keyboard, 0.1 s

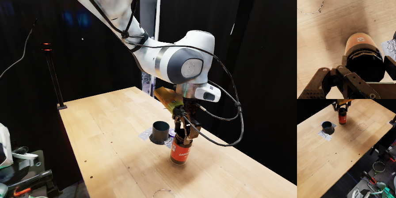R 135 361 416, -2 100 -4, -32 3 95, 61. Camera 487, 2 46 89, 100 -4 0

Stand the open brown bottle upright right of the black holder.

> f2 x39
